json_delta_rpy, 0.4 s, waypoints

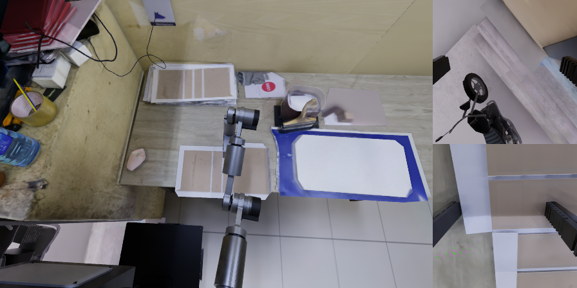R 524 -387 13, -3 -1 -100, -100 2 3, 71. L 339 477 339, 31 0 -95, -63 -74 -21, 92. Camera 216 -367 886, 35 4 -94, 4 -100 -2

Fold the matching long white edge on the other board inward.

{"right": {"position": {"x": -2.1, "y": 0.1, "z": -0.8}, "rotation": {"roll": 0.1, "pitch": -0.6, "yaw": 0.0}, "grip": 0.68}, "left": {"position": {"x": 0.0, "y": 0.1, "z": 0.0}}}
